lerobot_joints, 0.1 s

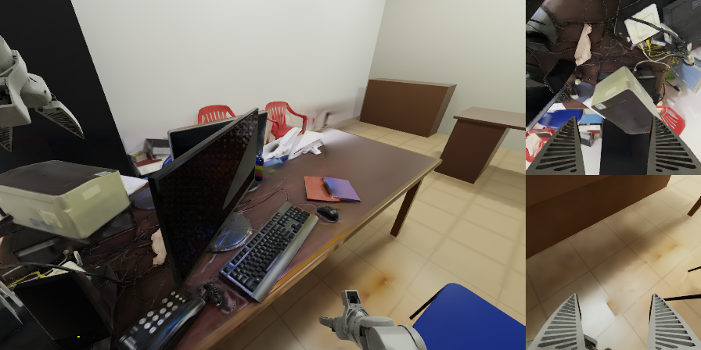R joints -67 -1 0 -102 0 -54 -1, 447 -245 -174, 52 -3 -85, -1 -100 3, 119. L joints -107 -13 -133 -95 -14 -45 15, 528 545 488, 44 34 -83, -60 80 0, 119. Base. Camera 47 27 669, 86 0 -50, 0 -100 0
{"right_j1.pos": -66.8, "right_j2.pos": -1.0, "right_j3.pos": 0.2, "right_j4.pos": -101.8, "right_j5.pos": 0.0, "right_j6.pos": -53.6, "right_j7.pos": -0.7, "right_grip.pos": 99, "left_j1.pos": -107.1, "left_j2.pos": -13.5, "left_j3.pos": -132.8, "left_j4.pos": -94.5, "left_j5.pos": -13.5, "left_j6.pos": -44.6, "left_j7.pos": 14.8, "left_grip.pos": 99, "forward.pos": 0.0, "left.pos": 0.0, "turn_left.pos": 0.0}

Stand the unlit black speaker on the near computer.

{"right_j1.pos": -66.9, "right_j2.pos": -1.0, "right_j3.pos": 0.2, "right_j4.pos": -101.8, "right_j5.pos": 0.0, "right_j6.pos": -53.6, "right_j7.pos": -0.7, "right_grip.pos": 99, "left_j1.pos": -107.1, "left_j2.pos": -13.5, "left_j3.pos": -132.8, "left_j4.pos": -94.5, "left_j5.pos": -13.5, "left_j6.pos": -44.6, "left_j7.pos": 14.8, "left_grip.pos": 99, "forward.pos": 9.7, "left.pos": 0.2, "turn_left.pos": -0.7}
